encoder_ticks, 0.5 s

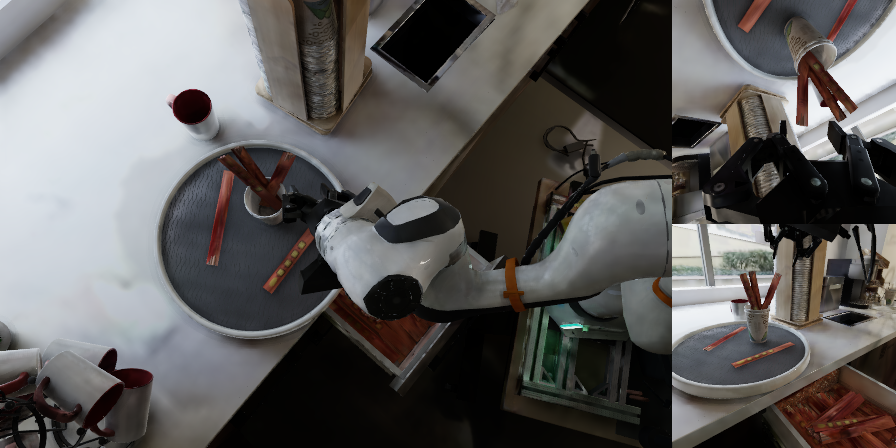R joints 12 -4 1 -117 -50 128 111, 637 17 294, 48 -51 -71, 87 40 30, 49. Camera 524 262 1131, 6 -23 -97, -97 -26 0
2183,2002,2054,721,1474,3504,3313,49

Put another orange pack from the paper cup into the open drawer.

2182,2040,2059,768,1462,3477,3351,49
